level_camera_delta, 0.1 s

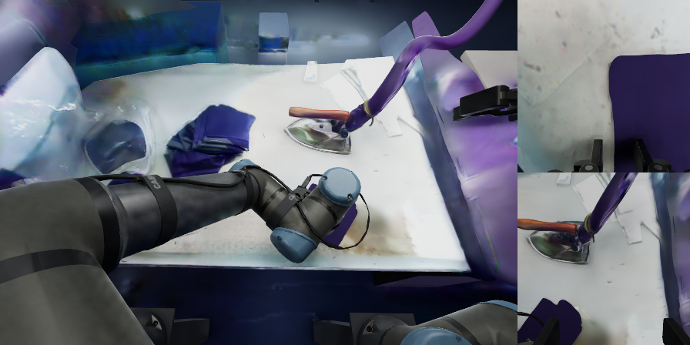R 375 324 291, 2 88 48, 100 0 -3, 88. L 152 728 200, 0 100 -1, 56 0 83, 29. Camera 746, -1 87 49, 100 1 0

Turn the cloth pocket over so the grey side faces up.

L500500500500500500471
